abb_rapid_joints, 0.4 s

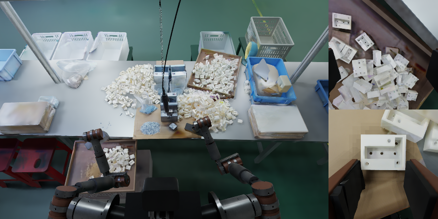R joints -58 88 80 -93 -6 109 41, 549 -233 20, 33 -13 -94, -39 -92 -1, 35. L joints -115 -108 75 -119 23 119 -24, 472 435 41, 31 -2 -95, 58 -79 20, 72. Camera -118 -21 1311, 56 1 -83, -1 -100 -2
T_ROB_R: MoveAbsJ [-57.6,88.3,80.0,-92.7,-5.7,108.7,41.4], vmax, fine, tool0;
T_ROB_R: g_MoveTo 34.7;
T_ROB_L: MoveAbsJ [-114.8,-107.9,75.0,-119.1,23.3,118.8,-24.5], vmax, fine, tool0;
T_ROB_L: g_MoveTo 72.0;

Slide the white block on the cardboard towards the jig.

T_ROB_R: MoveAbsJ [-54.3,90.6,80.0,-89.9,-8.8,110.9,45.1], vmax, fine, tool0;
T_ROB_R: g_MoveTo 30.4;
T_ROB_L: MoveAbsJ [-114.5,-108.1,75.1,-119.2,23.4,118.6,-24.5], vmax, fine, tool0;
